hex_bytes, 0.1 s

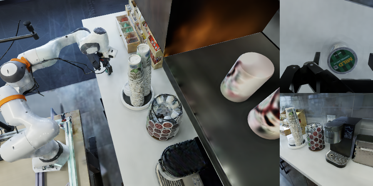R -241 1007 802, -3 100 -4, -53 1 85, 81. Camera 1054, 0 86 52, 100 1 0

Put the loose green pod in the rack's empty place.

7FB8008047F6808804168
